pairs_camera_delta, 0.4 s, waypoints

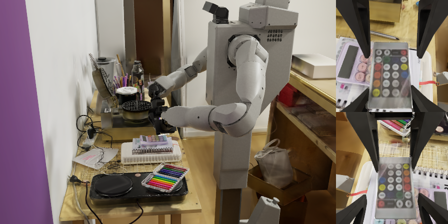R -38 70 1941, 18 87 -45, -97 9 -22, 64. L -28 99 1891, -19 38 91, 97 -8 24, 48. Camera 912, 0 -94 -34

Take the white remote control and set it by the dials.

R: position x=-35 y=-68 z=+24 rotation rx=-2.8 ry=+4.0 rz=+1.8 grip=+2 | L: position x=+2 y=-1 z=+3 rotation rx=+0.3 ry=+0.3 rz=-0.1 grip=-16
